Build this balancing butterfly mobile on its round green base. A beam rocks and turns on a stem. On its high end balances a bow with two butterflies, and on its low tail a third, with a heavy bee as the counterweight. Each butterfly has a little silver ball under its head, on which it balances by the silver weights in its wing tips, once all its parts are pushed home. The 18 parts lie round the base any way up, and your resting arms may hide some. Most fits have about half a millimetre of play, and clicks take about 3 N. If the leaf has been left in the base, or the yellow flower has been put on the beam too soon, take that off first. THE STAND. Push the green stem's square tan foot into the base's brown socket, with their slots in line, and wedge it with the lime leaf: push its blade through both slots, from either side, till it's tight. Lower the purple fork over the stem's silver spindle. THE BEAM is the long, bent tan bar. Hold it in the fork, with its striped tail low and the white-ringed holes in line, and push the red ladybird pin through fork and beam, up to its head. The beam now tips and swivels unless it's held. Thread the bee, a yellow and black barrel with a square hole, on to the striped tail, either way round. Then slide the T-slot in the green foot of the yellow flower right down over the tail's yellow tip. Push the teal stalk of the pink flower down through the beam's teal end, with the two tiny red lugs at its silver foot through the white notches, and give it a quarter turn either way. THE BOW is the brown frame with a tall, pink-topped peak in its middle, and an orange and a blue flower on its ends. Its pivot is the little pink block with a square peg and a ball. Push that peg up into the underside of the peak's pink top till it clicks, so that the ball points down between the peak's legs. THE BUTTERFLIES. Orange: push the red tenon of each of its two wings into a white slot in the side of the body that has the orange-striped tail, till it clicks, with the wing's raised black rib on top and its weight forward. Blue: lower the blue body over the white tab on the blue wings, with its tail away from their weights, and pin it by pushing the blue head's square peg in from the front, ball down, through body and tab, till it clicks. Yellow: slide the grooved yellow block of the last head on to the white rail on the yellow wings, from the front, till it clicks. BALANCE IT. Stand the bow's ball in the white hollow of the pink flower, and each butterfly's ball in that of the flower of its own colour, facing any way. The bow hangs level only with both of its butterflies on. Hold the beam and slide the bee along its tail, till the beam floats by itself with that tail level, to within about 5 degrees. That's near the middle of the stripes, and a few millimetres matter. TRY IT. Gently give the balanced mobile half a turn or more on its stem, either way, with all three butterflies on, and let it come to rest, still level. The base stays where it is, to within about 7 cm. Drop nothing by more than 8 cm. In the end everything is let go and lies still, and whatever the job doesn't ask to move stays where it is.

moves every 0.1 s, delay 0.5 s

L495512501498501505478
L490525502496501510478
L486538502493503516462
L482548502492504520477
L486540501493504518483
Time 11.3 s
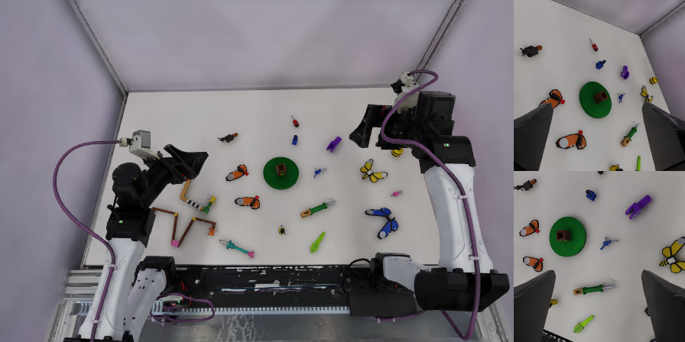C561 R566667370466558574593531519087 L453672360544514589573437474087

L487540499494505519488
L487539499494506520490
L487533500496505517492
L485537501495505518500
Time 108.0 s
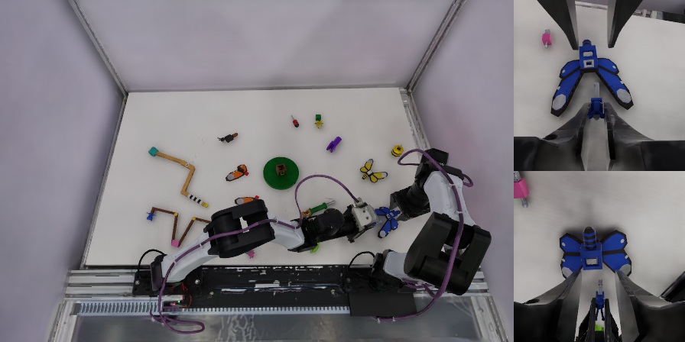C561 R600726337515599504529500404035 L582729330595516526526499404012

L508486506502498495490
L508486506502498495490
L507487505502498495490
L504491504502498497490
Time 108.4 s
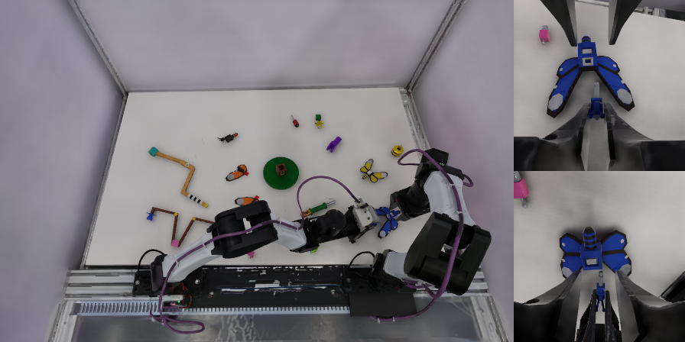C561 R600726337515599504529500404035 L583730330595516526527498404012

L501495502
hold
hold
hold
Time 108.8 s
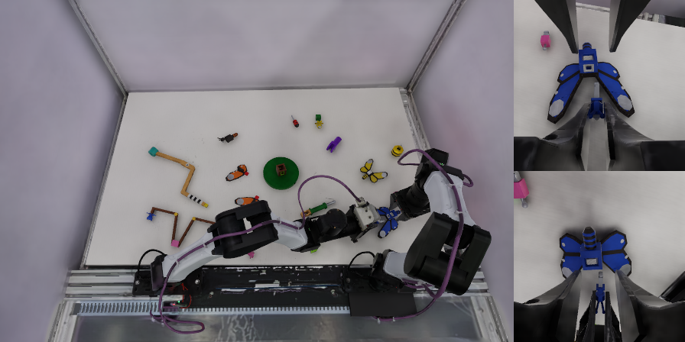C561 R600726337515599504529500404035 L585727331595512527528498404012

hold
hold
hold
hold
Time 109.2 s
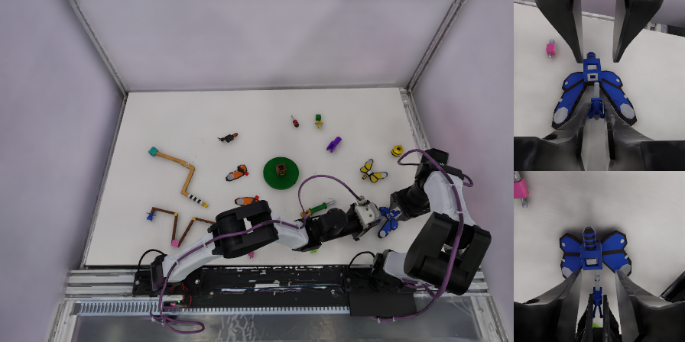C561 R600726337515599504529500404035 L585726332595511529529498404012

hold
R499505503500497500500 L502502502500497500490
R499509506500495500500 L503504503500495501490
R499513508501493500500 L505504504500493501490
R499512509501494500500 L504504503500494501490
R500512507502495499500 L501504503499495501490
R500511506502496500500 L499505504499497502490
R499512505502497500500 L499505504499498502490
R500513504 L499505503
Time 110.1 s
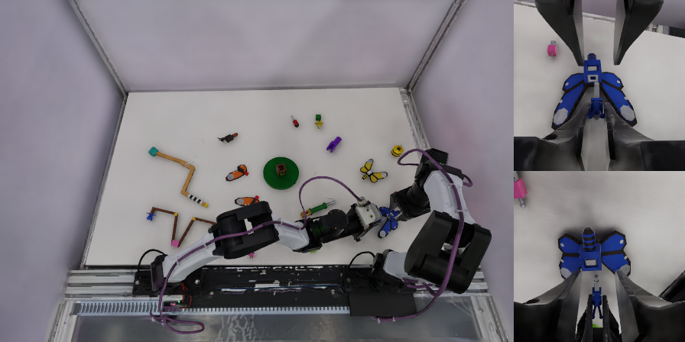C561 R600728337514599503531499405035 L587726332594510532532499405012

R500513504 L499505503
R500510504 L499505502
R499507504 L500504502
R499504505 L500503501
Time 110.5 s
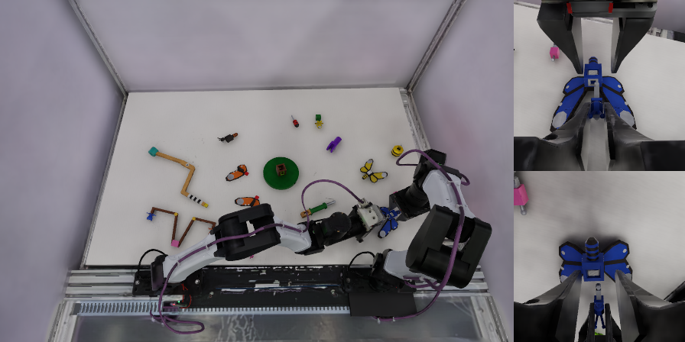C561 R601730337514599504533499406035 L587726332593510534534499406012

R498504504
R498504503
R498504503
R498503502
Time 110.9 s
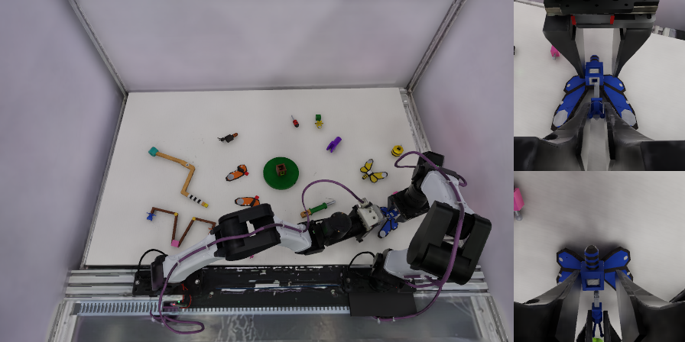C561 R601732338514599504534499406035 L587727332593511535535499406012

R498502502
R499501501
hold
hold
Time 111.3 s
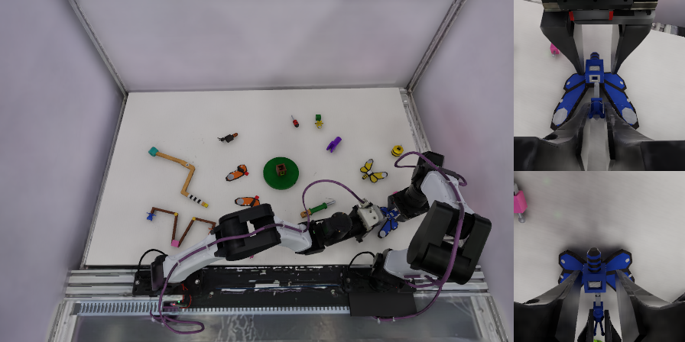C561 R601733338514599505535499406035 L587728332593512535535499406012

hold
R500499500500501500465
R500499500500501500465
R500499500500501500475
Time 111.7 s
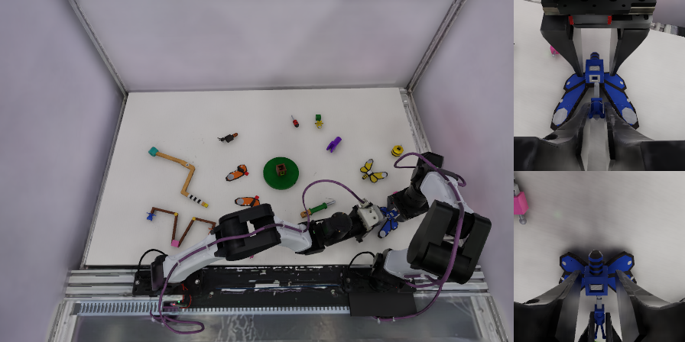C561 R601733338514599506535500406035 L587728332593512535535499406012

R500499500500501500480
R500499500500501500480
R500499500500500500480
hold
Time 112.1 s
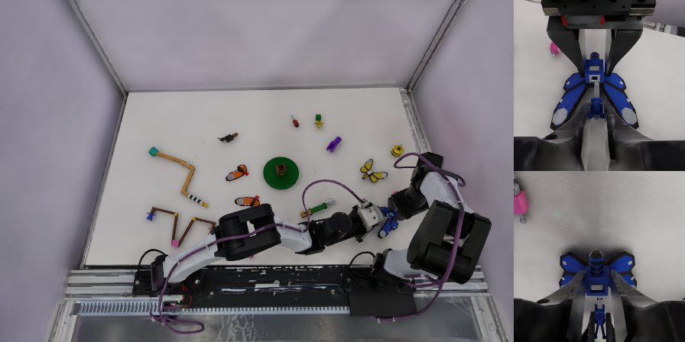C561 R601733338514599506535500406020 L587728332593512535535499406012

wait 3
L501499503
L502499505
L502499505
L502500503
L500502502
L500503502
L500503502
L500503502
L500503502
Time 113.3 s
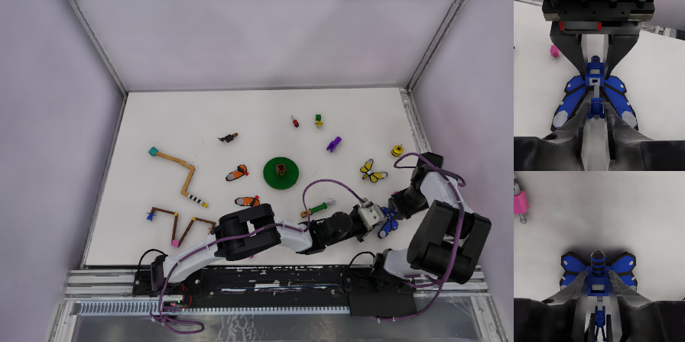C561 R601733338514599506535500406020 L587726332593511535535499406012

L499501502
L499501502
hold
hold
hold
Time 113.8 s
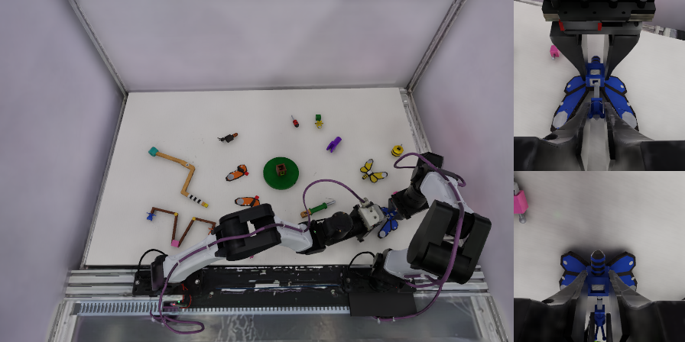C561 R601733338514599505535500406020 L587727333593511535535499406012

hold
hold
hold
L501499497
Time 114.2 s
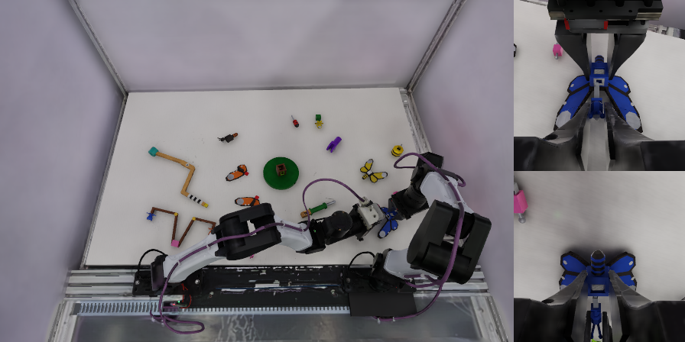C561 R601733338514599505535500406020 L587727334593511535536499407012

L501499495
L501499495
L501499495
L501499495
L501499496
L500499497
hold
hold
hold
hold
L500499498
L500499498
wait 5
L500499502
L501499504
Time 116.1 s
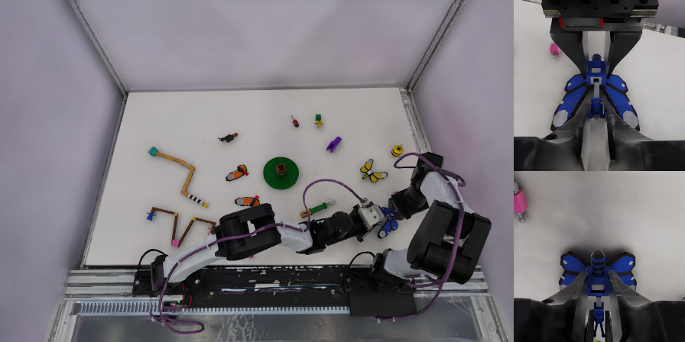C561 R601733338514599505535500406020 L587728333593512535535499406012

L502499504
L503499504
L505499505
L506499506
L506499505
L505501504
L504504503
L504504504
L503504503
R499501498 L502504501
R497501498 L500504501
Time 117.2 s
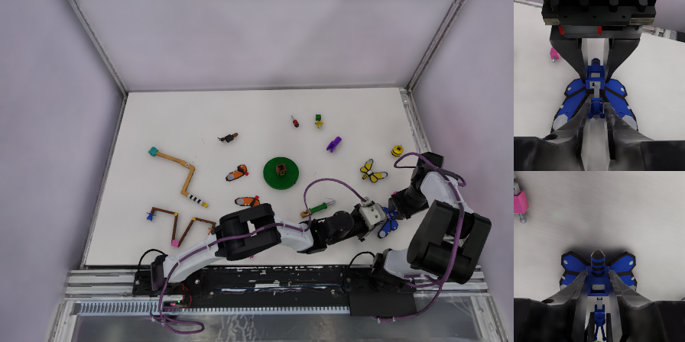C561 R601733338514599505535500406020 L588726333593511535535499406012

R497501497 L500503501
R496501497 L500503501
R497501497 L499502501
R497501498
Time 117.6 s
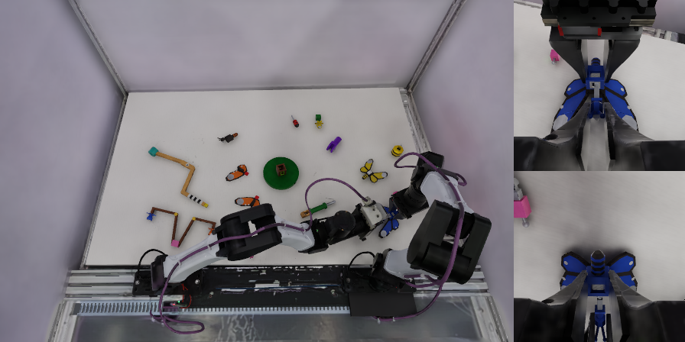C561 R602733339516599506535500406020 L589727333593511535535499406012

hold
hold
hold
hold
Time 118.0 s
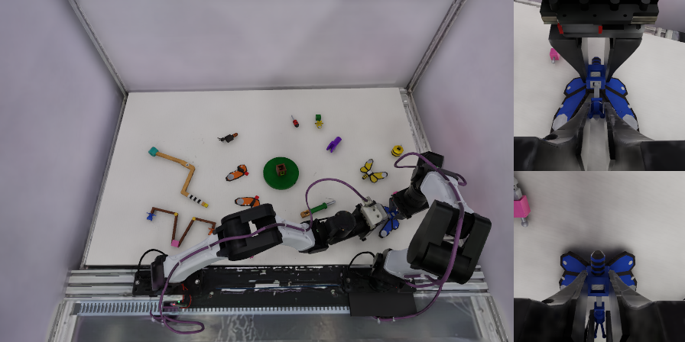C561 R601733338515599505535500406020 L589727333593511535536499407012

hold
hold
L502498501
L504497502
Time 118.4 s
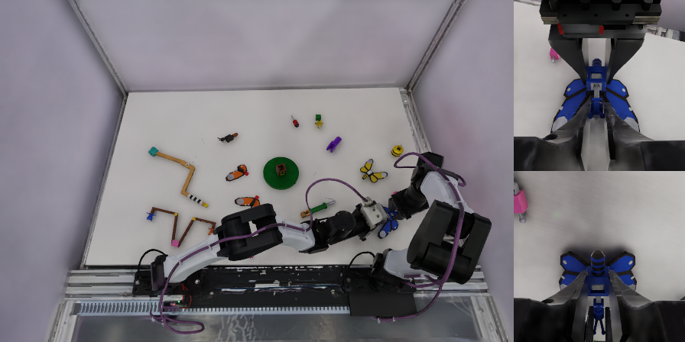C561 R601733338514599505535500406020 L589727333593511535536499407012

L506496503500500499490
L508495504
L509494505
L510494505
L510492505501500497490
R500501498 L511491505501500496490
L511489506501500496490
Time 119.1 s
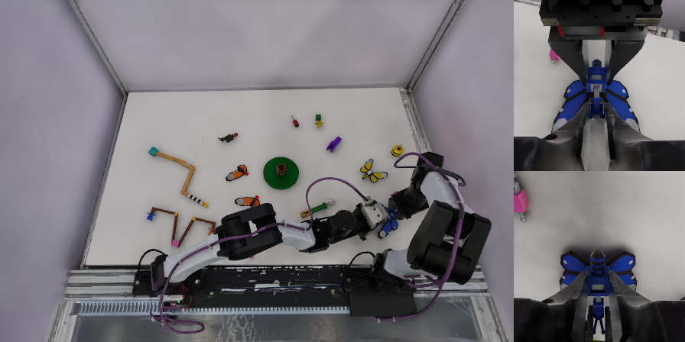C561 R601733339514599506535501406020 L590727334593512535535499406012

L511488507501500495490
L511487507501500495490
L511486506501500495490
R499500498 L510485505501499495490
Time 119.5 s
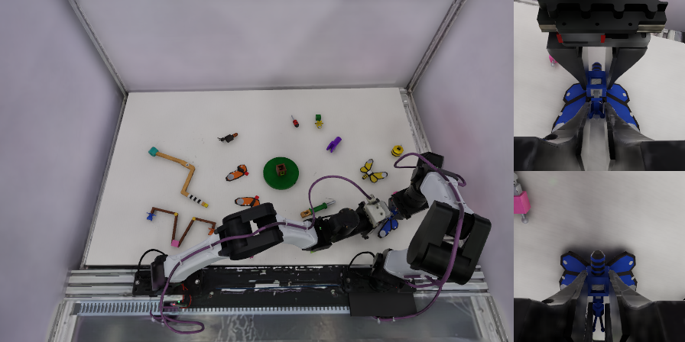C561 R601733339514599506535501406020 L592728335593513534535499406012

R499500498 L507485504501499495490
R498500498 L506485504501499495490
R499500498 L506486504501499495490
L506485504501499495490
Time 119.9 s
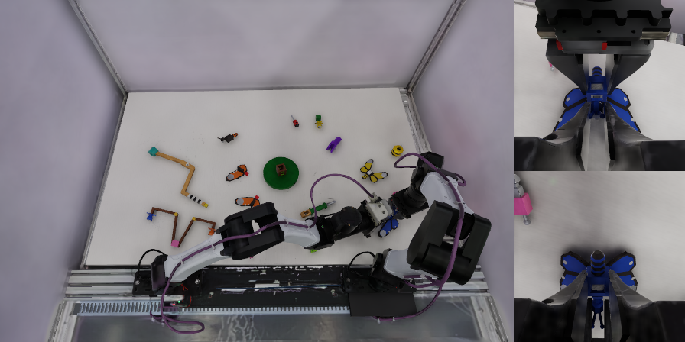C561 R601733339515599507535501406020 L594728336593513534534499406012

L506485504501499495490
L505486504501499495490
R498500499 L504486503501499495490
R497500499 L503486503501499495490
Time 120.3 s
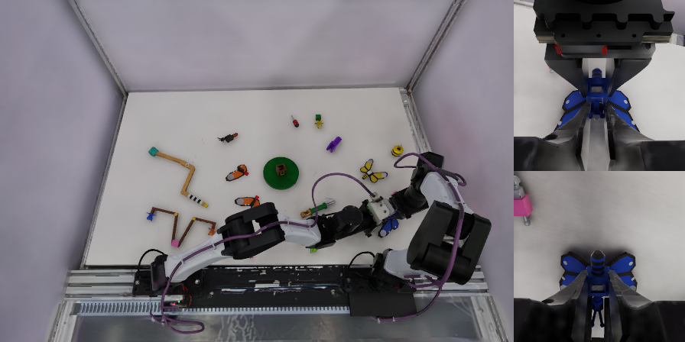C561 R601733339515599507535501406020 L594728336593513534534499406012

R497500498 L503486503501499495490
R497500498 L502487503501499495490
R497500498 L502487502501499495490
R497500498 L502487502501499495490
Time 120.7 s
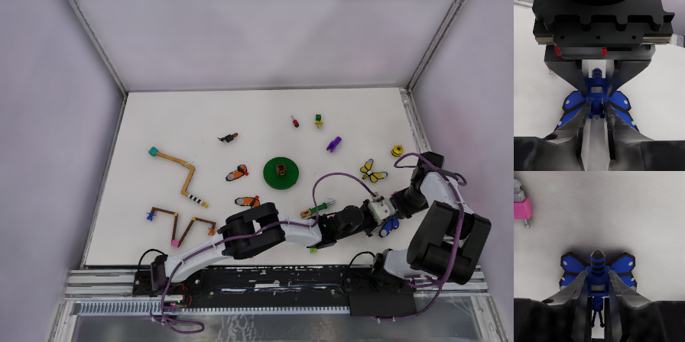C561 R602733339516598507535501406020 L595728336593513534534499406012

R498500499499500501490 L501492501501500497490
R499500500500500500490 L500498500500500499490
R499500499500500500514 L500498500500500499514
R499500499500500500512 L500498500500500500510
R499500500500500500511 L500499500500500500509
R503500503 L496511498499500504500
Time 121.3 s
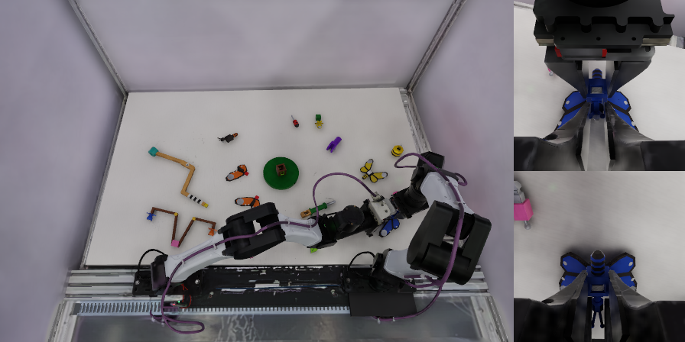C561 R602733339516598507535501406020 L595728336593512534534499406012

R503500503 L496512498499500505500
R503500503 L496512498499500505500
R503500504 L484507494499500505500
R503500504 L473501489499500506500
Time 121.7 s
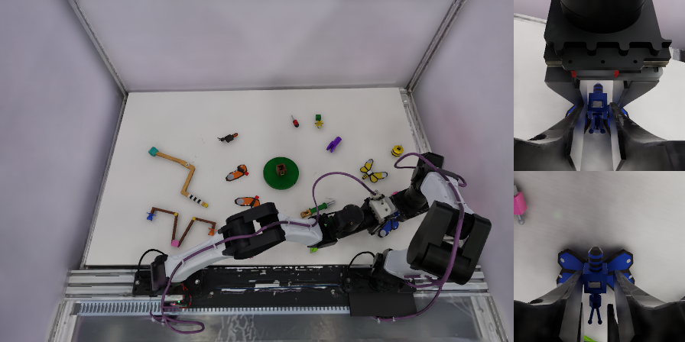C561 R601733338515599505534500406032 L596724337594508534534498406022

R503500503 L463496500498498507500
R504500504 L461487512498496507500
R505500504 L463479525498494506500
R504500504 L470488523498494506500
R503496504 L468499523497494509500
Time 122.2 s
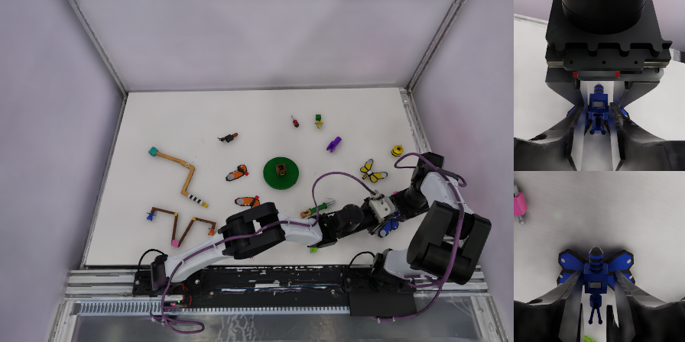C561 R600733338513599505534500406032 L594725336594508534535498406022

R502493503 L466508519495494512500
R501490501 L461513520494494514500
R501490501 L467513516495495513500
R496481499502498497508 L466509520495495512500
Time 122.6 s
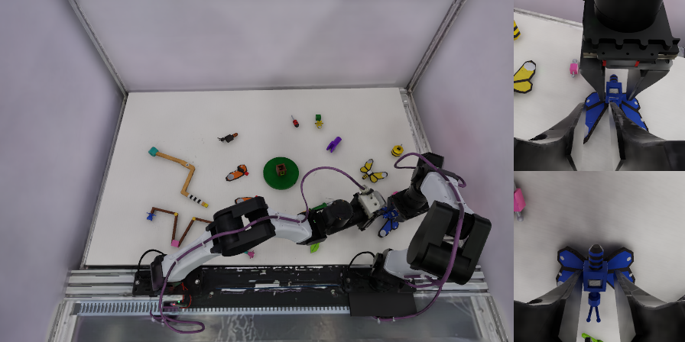C561 R601733338513599505534500406032 L585714344592507540540498408022

R492472499503497496508 L465510519494495513500
R488465497504495496506 L460512521493494515500
R492470498503498496500 L467514514494496514500
R488475496504496495500 L466513515494496513500
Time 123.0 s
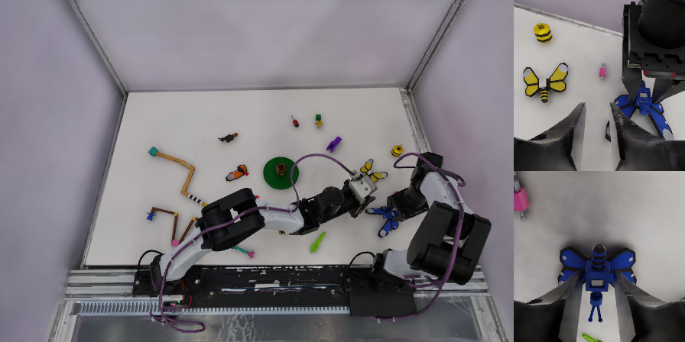C561 R600732338514599506535501406032 L578711352589509545545498411022

R482480494505494494500 L465515514493496514500
R475479492507490493500 L460517518492495515500
R482485492505494495500 L465518513493496514500
R481490488504494495500 L464514514493496514500
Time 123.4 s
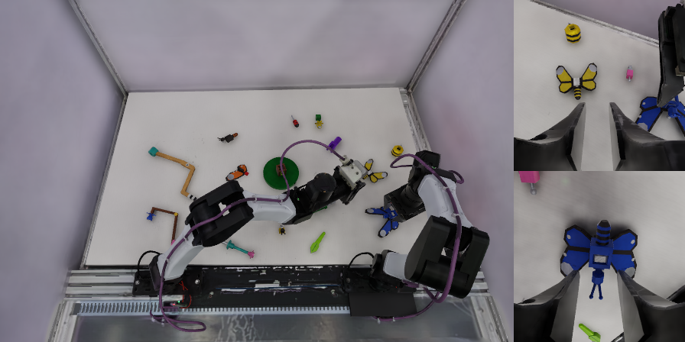C561 R596726338515598512541504409039 L571707360586512550551498414022

R479494487503494494500 L465515512492496514500
R473493486504491493500 L463517513492496515500
R468489486507490492500 L461515516492496514500
R468489486509491492500 L463512516492496514500
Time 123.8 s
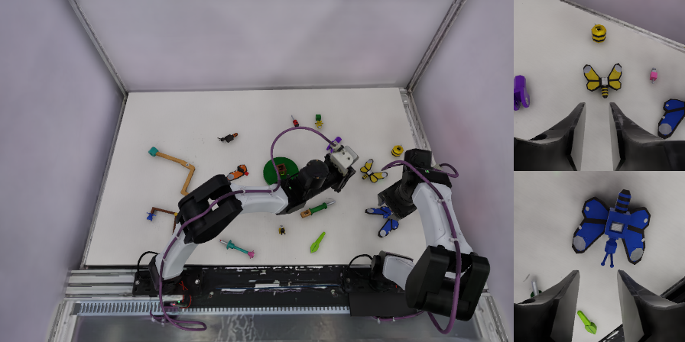C561 R588719338518595524552511415039 L562702370581515557557498418022

R480495488506495493500 L472515506493498512500
R482497489506497493500 L481516497493501511500
R483497491507498492500 L489515491494502510500
R474497490509493490500 L492514489495503509500
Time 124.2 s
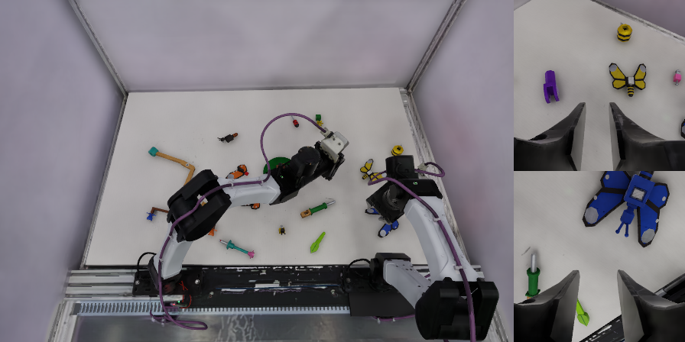C561 R579716335518593532564514424039 L555700377577519561562499422022

R471497490511492491500 L493512489495503508500
R472498492512493490500 L493509490496503507500
R473499494514494490500 L494508490496503506500
R470502495515493489500 L494507491497502506500
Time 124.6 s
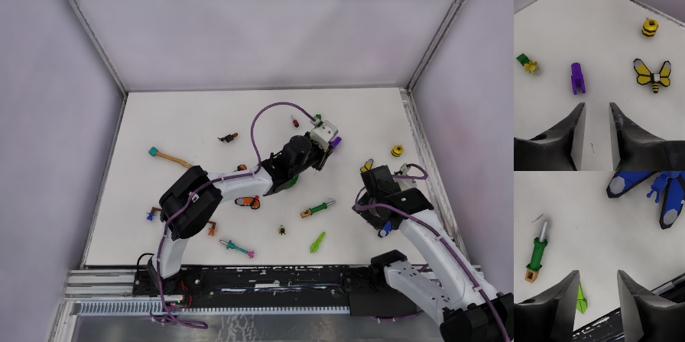C561 R567714331516589543576516438039 L549701381573525564566499425022

R468501497517493491500 L494507492497502506500
R477498502516497493500 L495509493497502505500
R475498504516496494500 L496511494498501505500
R470498505517494495500 L497512496498501504500
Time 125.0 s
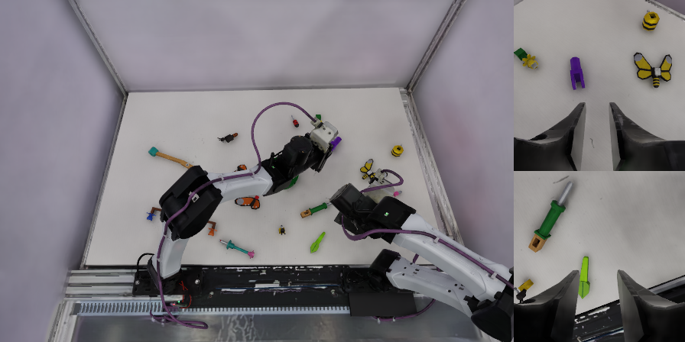C561 R554715325512584553588516455039 L549701381573527563565499424022

R470497505516493496500 L498510498499500503500
R463498504516490498500 L499508498
R459497505517489499500 L500506499
R461496505516490499500 L500505499
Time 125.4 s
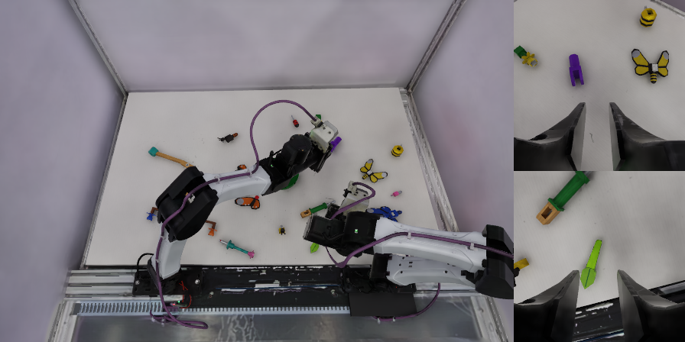C561 R546717322512578561593512466039 L548701379573529561564500423022

R457500503516489498500 L500505499
R455502503517488499500 L500505499
R459501503516489499500 L500503500
R460502503515489499500
